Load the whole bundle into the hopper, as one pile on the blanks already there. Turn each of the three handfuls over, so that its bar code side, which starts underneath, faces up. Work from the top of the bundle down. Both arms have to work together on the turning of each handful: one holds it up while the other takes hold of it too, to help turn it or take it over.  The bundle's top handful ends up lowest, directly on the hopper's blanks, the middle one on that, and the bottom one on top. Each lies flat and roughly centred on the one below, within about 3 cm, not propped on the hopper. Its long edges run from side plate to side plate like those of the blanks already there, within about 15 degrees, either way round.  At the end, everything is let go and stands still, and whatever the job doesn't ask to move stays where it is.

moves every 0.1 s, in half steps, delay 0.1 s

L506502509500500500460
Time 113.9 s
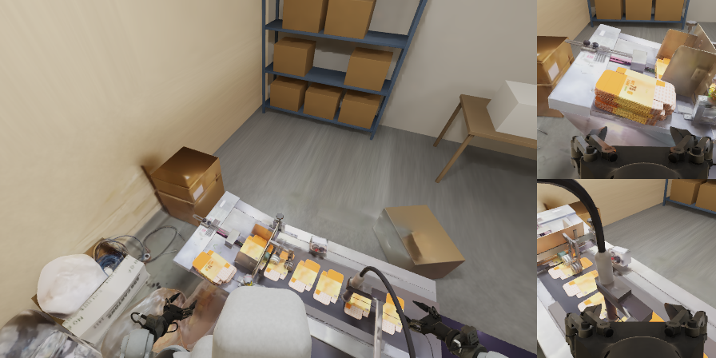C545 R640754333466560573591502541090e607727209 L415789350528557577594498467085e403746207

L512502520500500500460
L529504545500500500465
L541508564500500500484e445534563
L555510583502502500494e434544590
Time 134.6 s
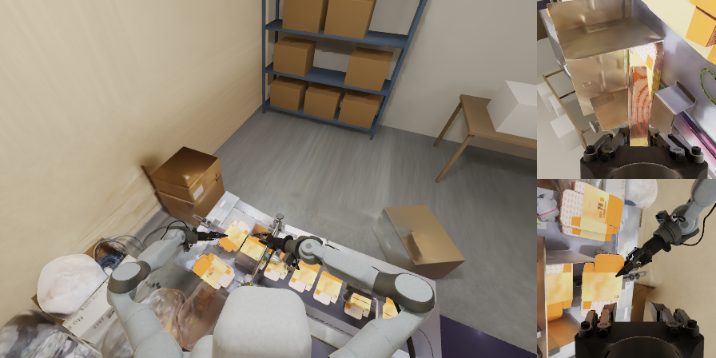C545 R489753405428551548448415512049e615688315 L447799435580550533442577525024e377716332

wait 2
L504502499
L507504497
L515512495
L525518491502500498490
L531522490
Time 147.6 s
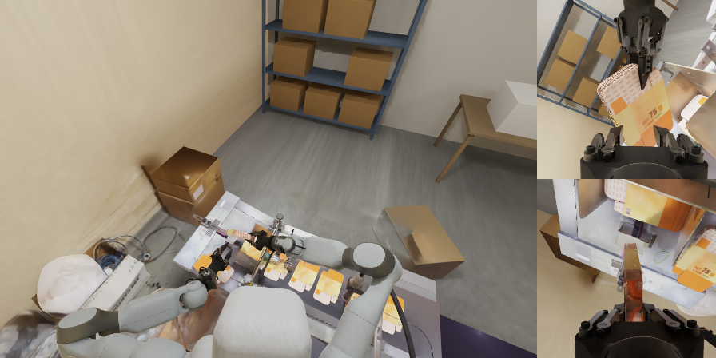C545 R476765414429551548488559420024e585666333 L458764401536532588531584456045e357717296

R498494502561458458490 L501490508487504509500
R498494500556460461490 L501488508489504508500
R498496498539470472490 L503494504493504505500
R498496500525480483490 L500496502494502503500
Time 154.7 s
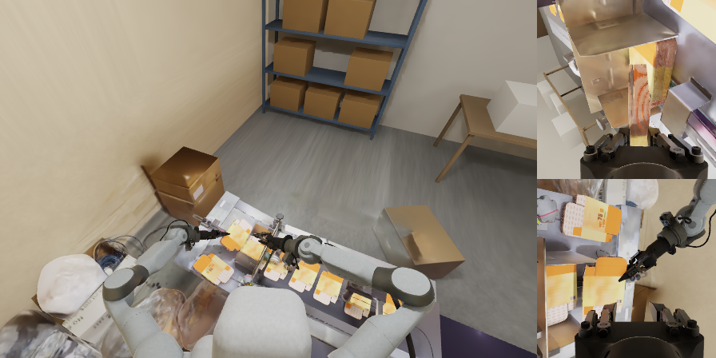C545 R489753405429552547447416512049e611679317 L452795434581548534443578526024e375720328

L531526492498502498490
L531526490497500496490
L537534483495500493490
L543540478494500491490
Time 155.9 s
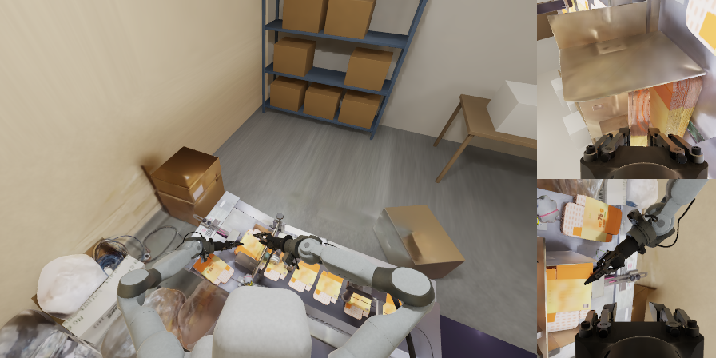C545 R489753405429552547447416512049e611679317 L470809427584543532449583522025e381727331

L489506498488494510519
L479508496483490517506
L475504495480486522500
L476504492478486523500e486462503
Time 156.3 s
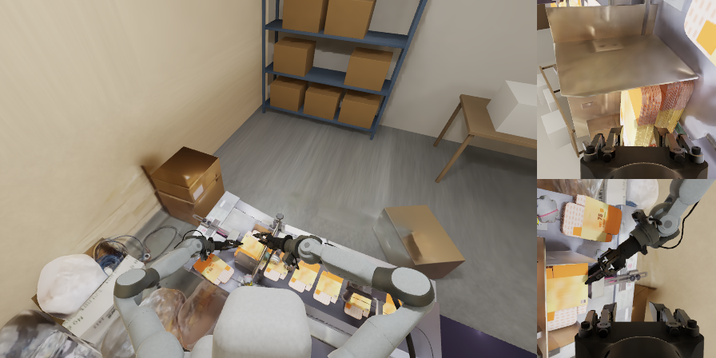C545 R489753405429552547447416512049e611679317 L465810428575558533437578505044e378723330

L477494488479488520500e488460502
L473490485483490517500
L470468479490490510500
L468452473494492503500
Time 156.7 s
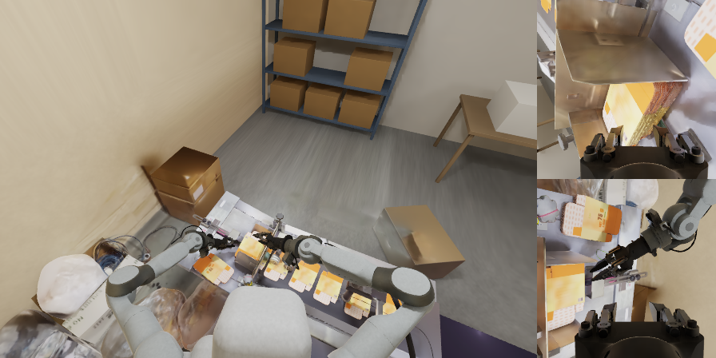C545 R489753405429552547447416512049e611679317 L460807426566568532431572492044e374717328

L473460475491480494500
L481478477485466487500
L489504474478450480500
L490518471471438475500
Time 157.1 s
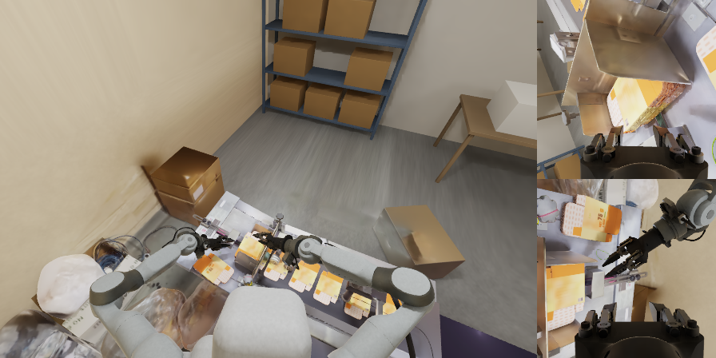C545 R489753405429552547447416512049e611679317 L454800424563564544443576469044e368715320

L489526465466434470500
L492524467467432468500
L490526469468430470500
L494524467466430470500e494536471
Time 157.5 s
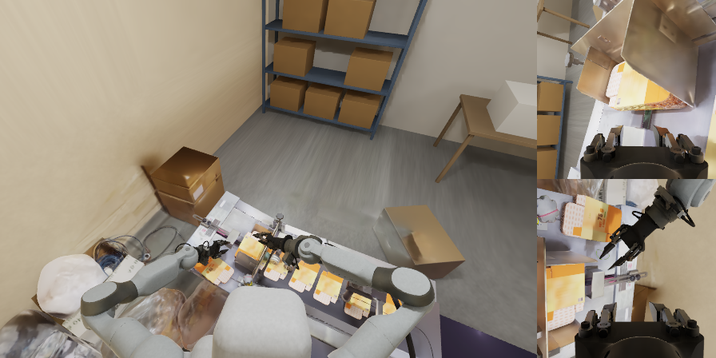C545 R489753405429552547447416512049e611679317 L450804421550563559488573432044e364718314

L494522469467430468500e497542474
L492520471467430468500
L492522471468430470500
L497518476470430469500
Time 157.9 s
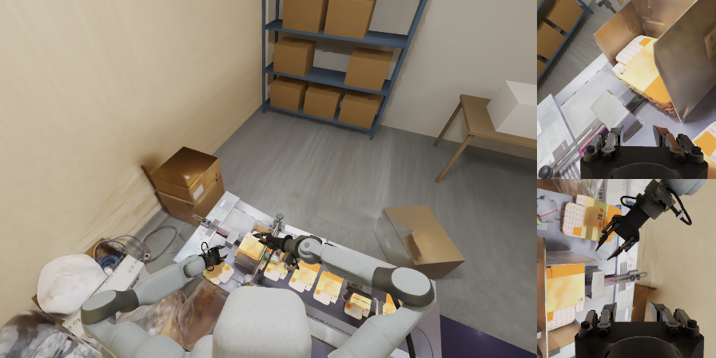C545 R489753405429552547447416512049e611679317 L446808416530569566543552426044e365725310

L497518474470436469500
L496516478472440473500
L495512487482456481500
L500508490490474488500
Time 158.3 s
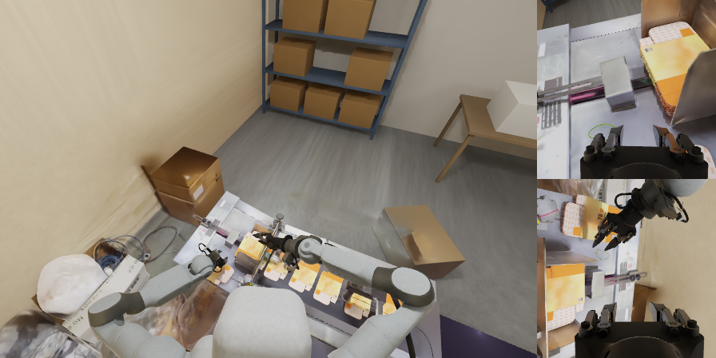C545 R489753405429552547447416512049e611679317 L444811412516577562579527446044e367731311

L499504494495488493500
L503504495e499492506
L504504497e499490506
hold
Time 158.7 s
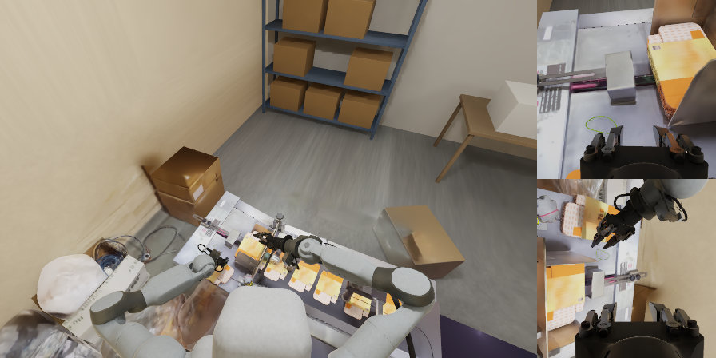C545 R489753405429552547447416512049e611679317 L445812412515578561583524449044e368731312

hold
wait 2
L498512498
L496522501
L493544505498502502500
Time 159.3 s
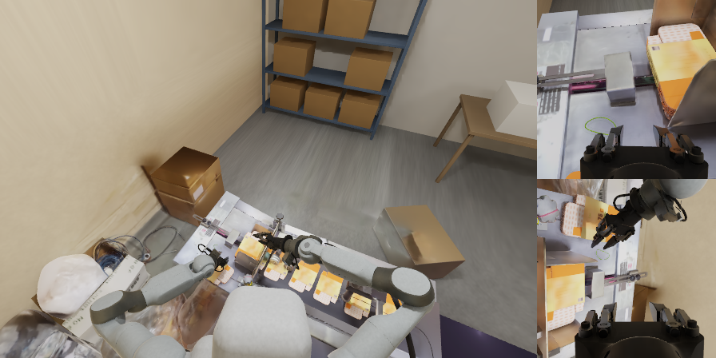C545 R489753405429552547447416512049e611679317 L444814412515577562583524449044e368730313

L494558511e513496524
L491552506e508488523
L486534503
L487514486
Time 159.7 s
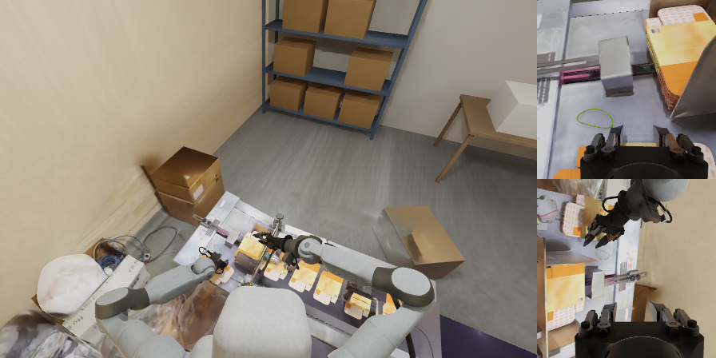C545 R489753405429552547447416512049e611679317 L442822413515578561582524449044e369730314

L488504470
L486502458
L485504452e480474481
L485506456e483474487
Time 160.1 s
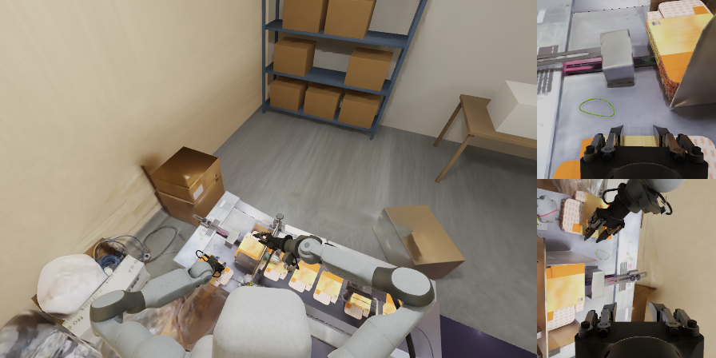C545 R489753405429552547447416512049e611679317 L440822406516577562583524449044e366727311

L487508464
L493502475
L496494480
L496478476
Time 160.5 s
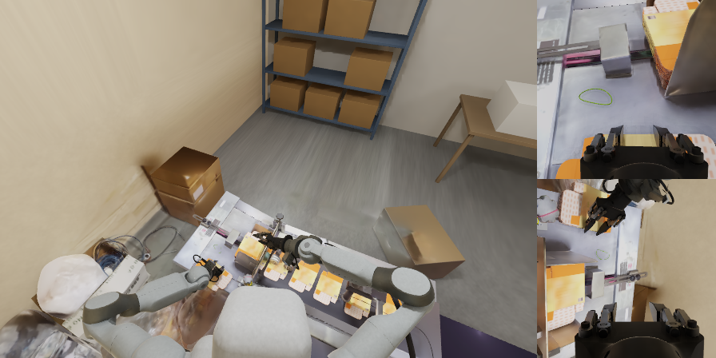C545 R489753405429552547447416512049e611679317 L438821402515578561582524449044e363723309

L497462476
L492460471507506507500e480466481
L490464467517514513500e479464474
L476480450529526523500
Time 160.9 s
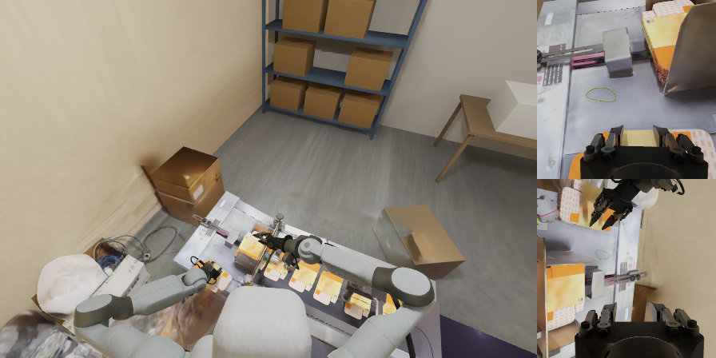C545 R489753405429552547447416512049e611679317 L435813397514572568576536446044e359718303

L468484441539534531500
L463494424542540537500
L465492423546544540500
L457496425549542542500
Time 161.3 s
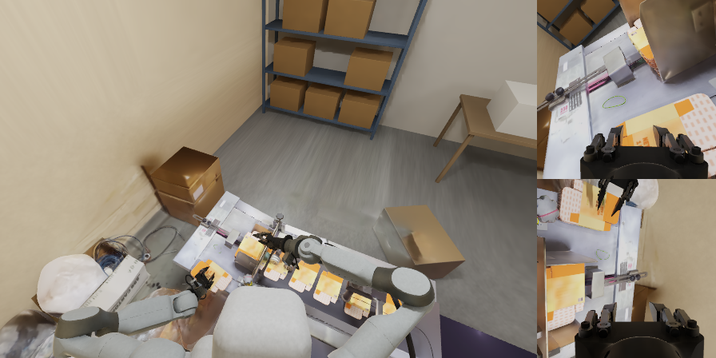C545 R489753405429552547447416512049e611679317 L428808386519549585544573448044e355713293

L458498427549542542500
L453506434549542544500
L450512440549542544500
L455534458549540544500
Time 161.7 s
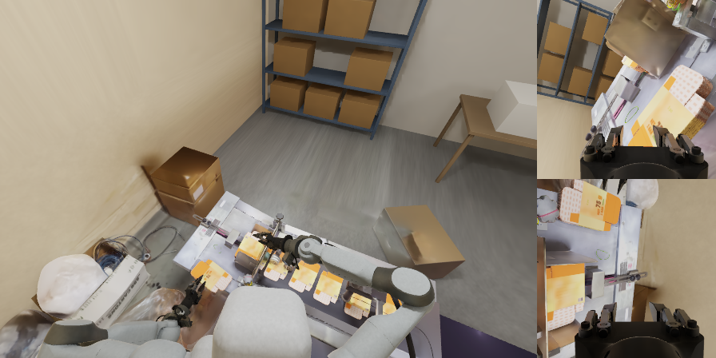C545 R489753405429552547447416512049e611679317 L421807374537522590505596474044e354714289

L461552475549540546500
L474564493542536539500e522572528
L471568506535528534500e525574522
L478552510523516522500
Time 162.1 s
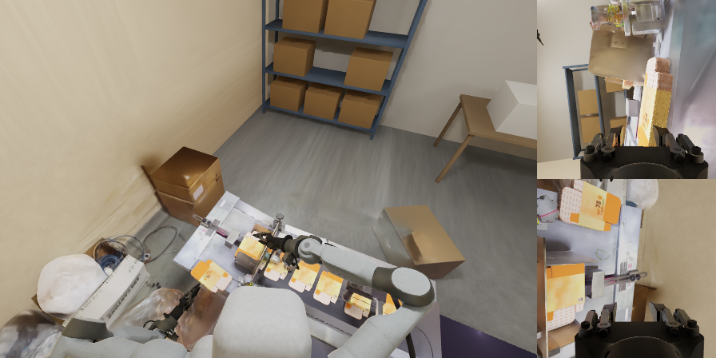C545 R489753405429552547447416512049e611679317 L417817372554509584479598504044e357723293

L483536507512508512500
L493516503505504505500
L498508500
hold
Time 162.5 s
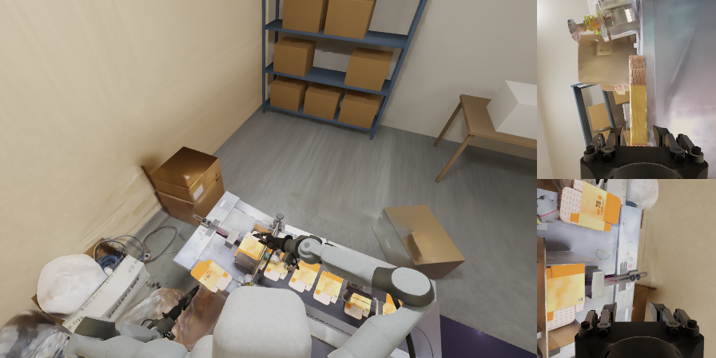C545 R489753405429552547447416512049e611679317 L415821372556508583475597508044e359728295

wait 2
L501500506
L506500509
L514500522
L522500530
L525498536502500498500
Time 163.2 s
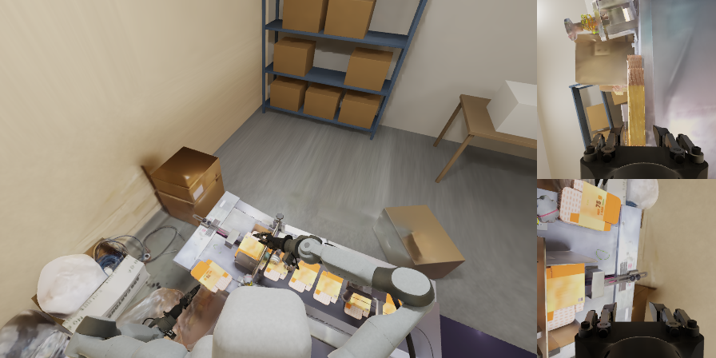C545 R489753405429552547447416512049e611679317 L418821376556508583475597508044e360729296

L523500536
L515500528
L510498519e503510495
L504500509500500498460e500508492
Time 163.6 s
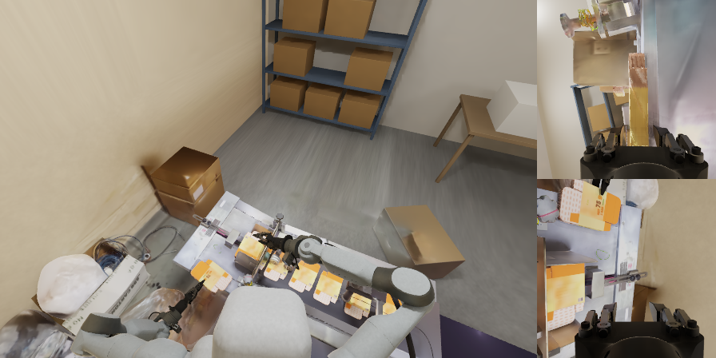C545 R489753405429552547447416512049e611679317 L421821381556507583476597508039e361731298

L498500502500500498460
L498500498500500500467
L500500500500500500477
L500500500500500500477
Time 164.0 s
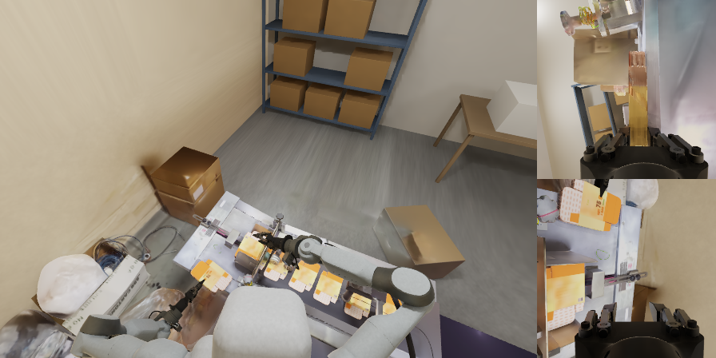C545 R489753405429552547447416512049e611679317 L421821381556507582476597508024e361730296

L500500500500500500476
L502488500
L504476499
L511444506500498498490
L521416516501498494490
L534388528499496484490
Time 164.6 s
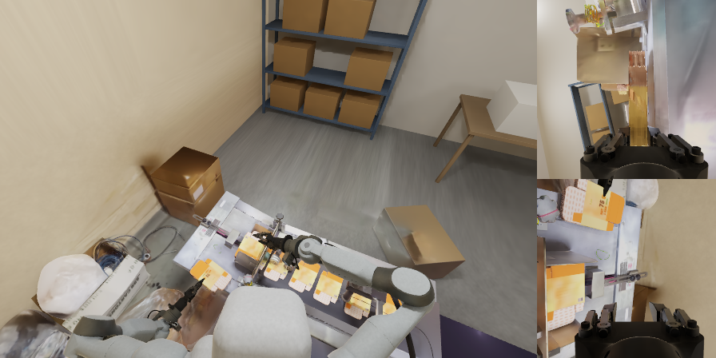C545 R489753405429552547447416512049e611679317 L422811382555508583477597505024e358723294

L539378535496492476490
L544370538494486467490
L546370538490484459490
L552378539490484457490e492480477
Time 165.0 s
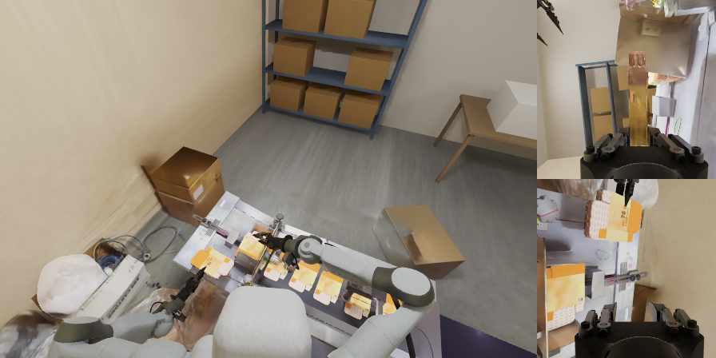C545 R489753405429552547447416512049e611679317 L428792389547504588496600497024e355716290

L555382542490484457490e495492485
L571410543490484457490
L584430547490484457490
L603460552490486457490
